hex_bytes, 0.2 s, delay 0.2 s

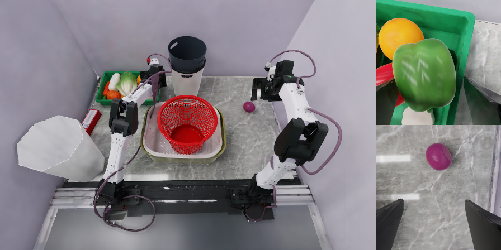R 384 671 564, 0 81 59, 100 0 -1, 89. L -199 780 766, -27 51 82, 96 10 26, 89. Camera 864, 2 86 51, 100 -2 0

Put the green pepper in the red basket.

7FF7FC8088007F88020007FE7F280A800800800015
